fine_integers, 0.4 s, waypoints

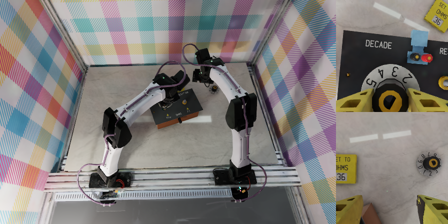R 500 -180 153, 46 -6 -89, -13 -99 -1, 56. L 348 26 185, 40 10 -91, 41 -91 8, 32. Camera -162 21 959, 49 -1 -87, -2 -100 -1
50039,-17952,15283,30198,-2052,7384,5615,34809,2573,18502,-29864,-6634,-6674,3164

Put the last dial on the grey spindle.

50951,-23346,10270,30373,-3175,4734,5678,34815,3026,16495,-28398,-7558,-7189,0
